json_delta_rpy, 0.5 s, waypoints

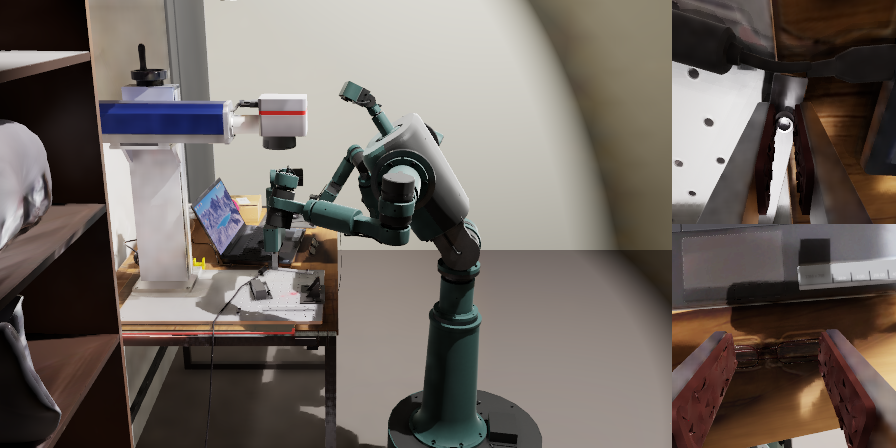R 536 -234 101, 49 0 -87, 0 -100 0, 36. L 613 -4 31, 0 3 -100, 8 -100 -3, 7. Base. Head 17 64. Camera 107 1826 855, 16 -93 -34, -99 -17 0

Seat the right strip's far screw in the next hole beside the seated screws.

{"right": {"position": {"x": -0.7, "y": 0.3, "z": -0.2}, "rotation": {"roll": -0.2, "pitch": 0.6, "yaw": 0.1}}, "left": {"position": {"x": 2.8, "y": 27.4, "z": 42.9}, "rotation": {"roll": -0.4, "pitch": -0.6, "yaw": 0.1}, "grip": 0.00}, "base": {"forward": 0.0, "left": 0.0, "turn_left": -0.1}, "head": {"pan": -0.2, "tilt": -0.3}}
